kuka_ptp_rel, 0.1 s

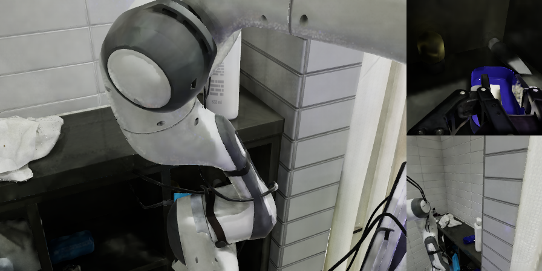R joints 7 84 -15 -103 -121 121 14, 457 -295 53, 46 -82 -34, -87 -49 1, 34. Camera 73 412 738, 43 -75 -51, -87 -50 0

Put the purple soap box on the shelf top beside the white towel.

PTP_REL {A1 -0.05, A2 -0.30, A3 -0.19, A4 -0.30, A5 -0.67, A6 0.65, A7 0.26}
GRIP(73.0)
